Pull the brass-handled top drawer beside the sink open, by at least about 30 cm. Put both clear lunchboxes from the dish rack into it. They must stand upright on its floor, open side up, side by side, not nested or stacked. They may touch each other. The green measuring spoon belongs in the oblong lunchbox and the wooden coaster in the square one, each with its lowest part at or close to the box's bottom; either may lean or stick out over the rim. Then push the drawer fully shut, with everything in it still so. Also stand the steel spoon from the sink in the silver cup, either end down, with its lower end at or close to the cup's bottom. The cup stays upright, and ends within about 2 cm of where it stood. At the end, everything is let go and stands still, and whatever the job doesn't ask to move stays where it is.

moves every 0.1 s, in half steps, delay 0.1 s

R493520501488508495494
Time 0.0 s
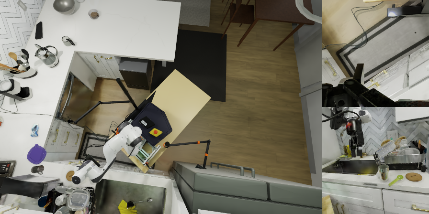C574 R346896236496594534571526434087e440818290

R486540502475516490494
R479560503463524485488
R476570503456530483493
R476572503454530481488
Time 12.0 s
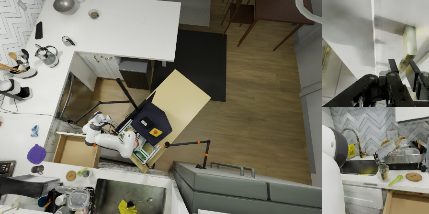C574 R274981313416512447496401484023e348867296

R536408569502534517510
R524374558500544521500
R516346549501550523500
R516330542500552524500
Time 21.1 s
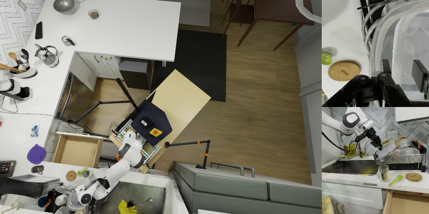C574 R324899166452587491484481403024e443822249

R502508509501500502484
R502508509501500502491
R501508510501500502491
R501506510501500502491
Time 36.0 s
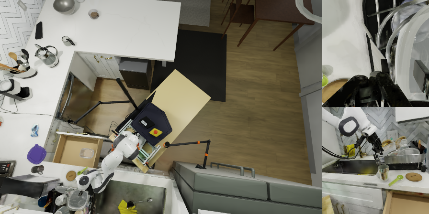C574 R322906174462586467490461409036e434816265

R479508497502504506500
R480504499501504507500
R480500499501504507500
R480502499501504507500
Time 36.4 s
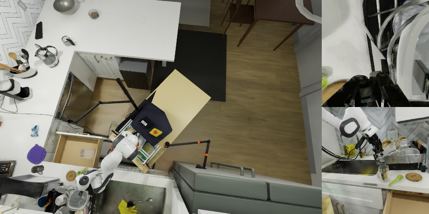C574 R322907174462586467490460409036e432816264

R486504499502504506500
R490504498
R496502498
hold
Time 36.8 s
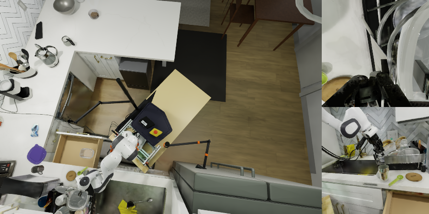C574 R320907174459586468490461409036e432816263

R497496500
R500496500
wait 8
R500496494
R502498490
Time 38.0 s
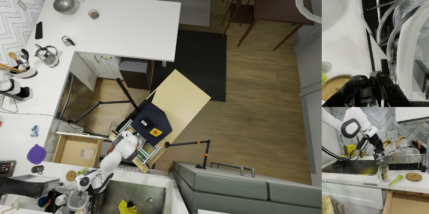C574 R319907173459585468490461409036e431816263

R503500492500500500464
R505502493502498499464
R503502495502498499465
R502502496500500497481
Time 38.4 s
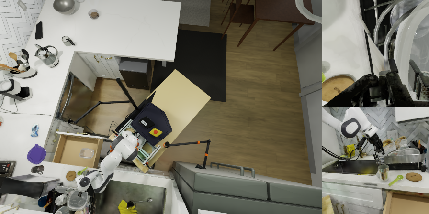C574 R320907173458585468490461409015e431816263

R503502497500500497489
R503504497500500497489
R503504497500500497489
R502502499
R500502497
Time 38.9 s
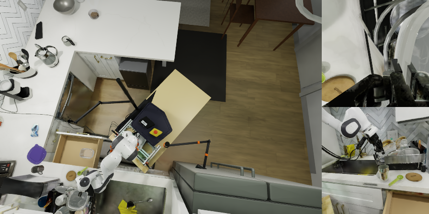C574 R320907173459585468490461408011e431816263

hold
hold
R502480499
R506456500
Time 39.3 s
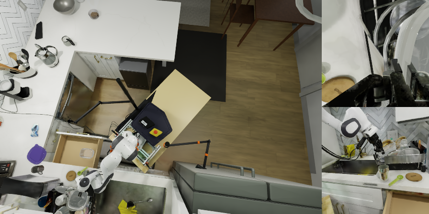C574 R320907172459586469490461408011e432816263

R510422502
R515392508
R514386528
R511392543498500501490
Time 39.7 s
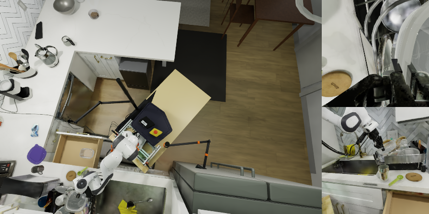C574 R319896172460586469489462408011e434816264

R498430565499498498490
R486466578499496496490
R474494586499494493490
R483506563498494494490
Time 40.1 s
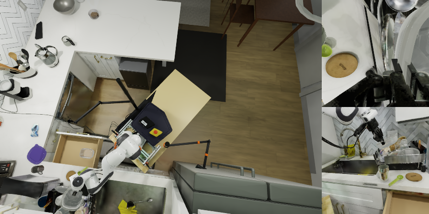C574 R316888180460587471487464408011e439817267

R484512561498494494490
R483518560498494494490
R477522571498494491490
R482518555496494493490
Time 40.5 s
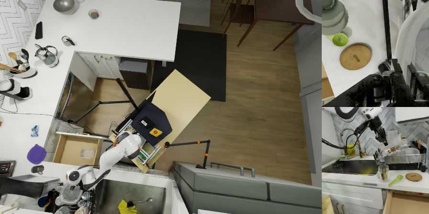C574 R311889193463589473486466407011e437816269

R478518559496496493490
R475520559496496493490
R470520569496494493490
R476516555496494493490
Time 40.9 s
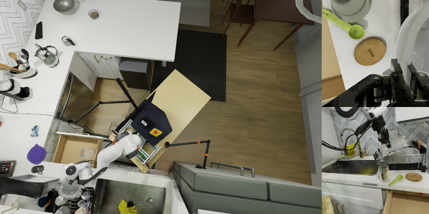C574 R306891201465590474485467407011e435816270

R472516559496494493490
R468516560496494493490
R460514567496494493490
R468510552495496494490
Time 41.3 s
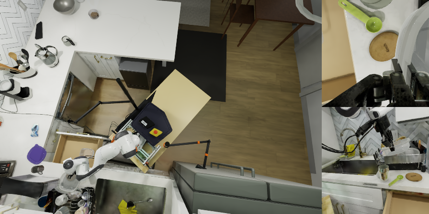C574 R301893212468591475485469406011e432816271

R464512556496496493490
R462514557496496493490
R456514565496494493490
R462510551498494494490
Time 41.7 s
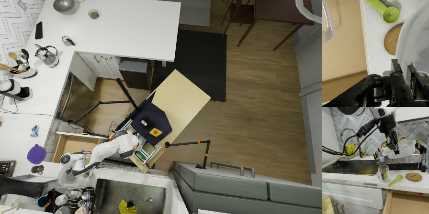C574 R296895222471593476483470406011e428815271

R461510553498494494490
R459512557498494494490
R454514566498494494490
R462510554498494494490
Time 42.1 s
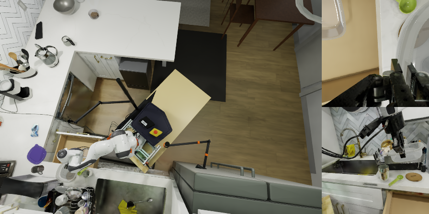C574 R290897232474594476483471406011e423815272

R459512557498496494490
R458512558499494493490
R453514568499494493490
R461512553499494496490
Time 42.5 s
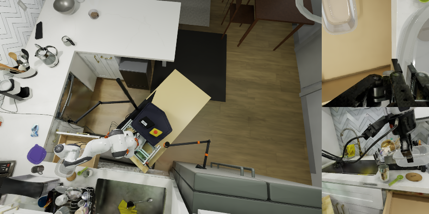C574 R285899242477594477482472406011e417815272

R456516557499494496490
R455522558500494494490
R455524564500494494490
R449532569502494493490
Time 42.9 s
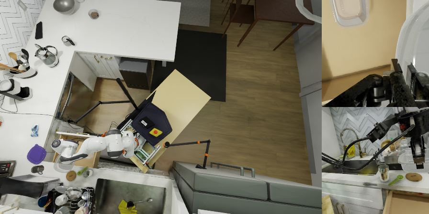C574 R279901252480595477481473406011e410816273

R444538570502494493490
R446540560502494493490
R445548553502492493490
R446554550500492494490
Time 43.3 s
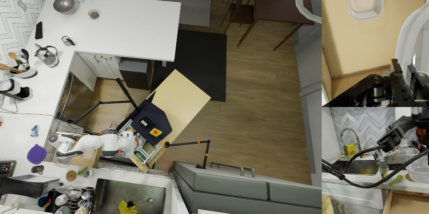C574 R272906262483596478480475405011e401817274

R452550542500492494490
R451558538500492494490
R450564533499492496490
R454560527499492496490
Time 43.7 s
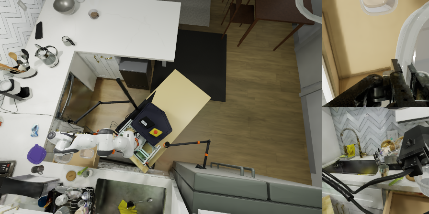C574 R266915270487597480480477405011e390821275

R453570519497492497490
R454576514497492497490
R454574508496492498490
R452580502496492498490
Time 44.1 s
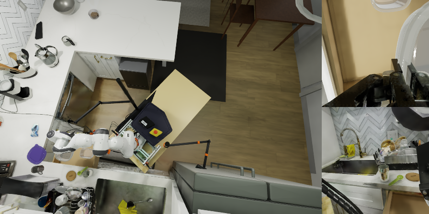C574 R261925274491598481481480404011e381825275

R449584499496492501490
R448588495496494501490
R458564491494494502490
R460564490494494502490
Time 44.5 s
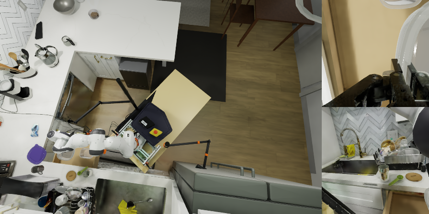C574 R256940276495598481483481403011e371832275

R457566487494494505490
R456576486494494505490
R463564485494494505490
R461570483494494502490
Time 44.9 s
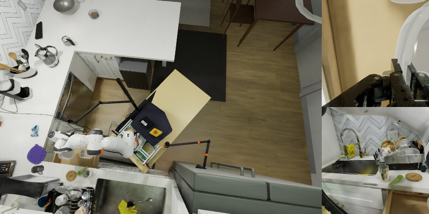C574 R252948276496598481484481403011e365838276

R459574483494494502490
R453582483494494502490
R457566484494494505490
R458574486494494505490
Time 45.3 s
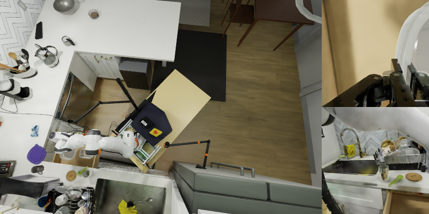C574 R249960275498598481485481403011e358845276

R461578486494494505490
R463580485494494505490
R466566485494494505490
R471560485494496505490
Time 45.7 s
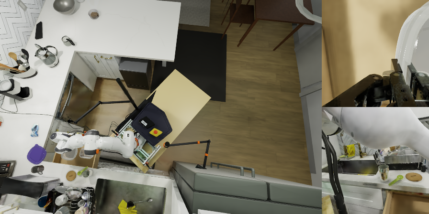C574 R246971275500598481486481403011e352852276

R475552487494496505490
R480544486494496505490
R483538486494496505490
R483532486494496508490
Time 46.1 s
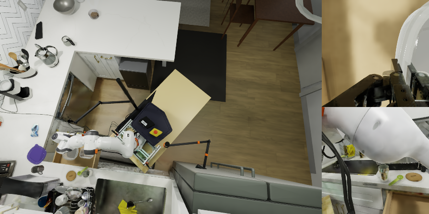C574 R244980275501598481486482403011e349859276

R484526485494496508490
R485522486494498508490
R488520486495498507490
R488518486495498507490
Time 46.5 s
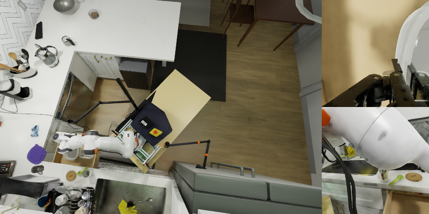C574 R244984275500598481486481403011e347861276

R488520486494496505490
R487516485494496505490
R485510486494496505490
R488506486495496507490
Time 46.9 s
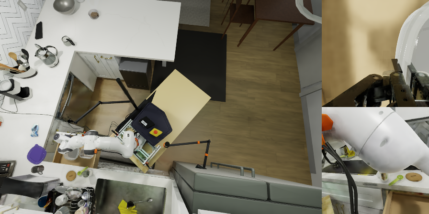C574 R244986275500598481486481403011e347863276

R490504485495498507490
R491504487494498505490
R491504487494498505490
R494502490497496505490
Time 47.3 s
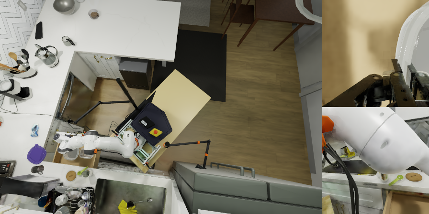C574 R243986274499598480487480403011e347863276

R495502494
R496500495
hold
hold
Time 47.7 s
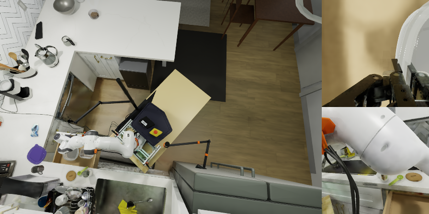C574 R242987273498598479488479403011e346864276

hold
hold
R503498500500500500521
R503498500500500500521
R503498500500500500521
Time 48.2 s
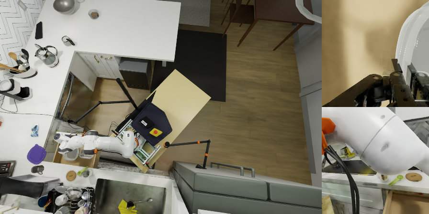C574 R242987273498598479489479403016e346864276

R503498500500500500511
hold
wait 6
R503454500
R503408500
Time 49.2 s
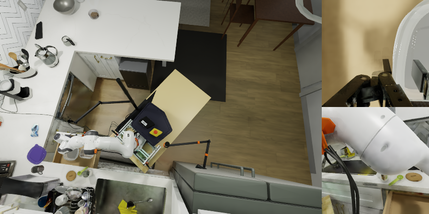C574 R242986273497598479489478403032e347862276

R512370489
R527350479502498496500
R550356459506494495500
R566370442509492495500
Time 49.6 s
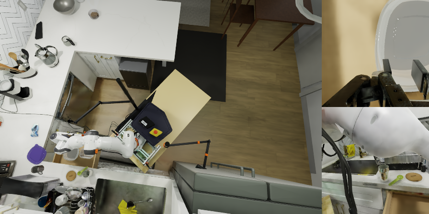C574 R240970270495597477491477403032e351855275

R581388429512488495500
R589398425514488495500
R593406427516486494500
R591408431518484493500
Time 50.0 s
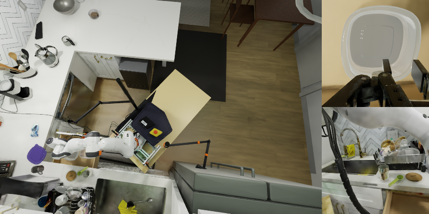C574 R247952257495597477498477403032e360842271

R589414435519482491500
R588422439520480493500
R583438446520480493500
R580450452521480490500
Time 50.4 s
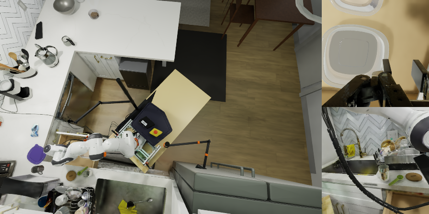C574 R259938241500598482511482402032e371833266

R566466466519484491500
R565474468521480490500
R565480468522476489500
R554484477521480490500
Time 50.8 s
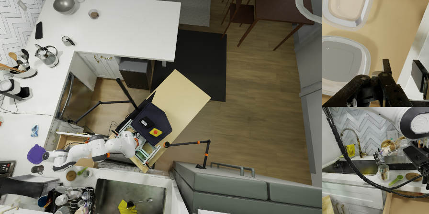C574 R268933233505599486520486403032e376829264

R559488473522476489500
R564492470524472487500
R554494480522476489500
R556494475522472489500
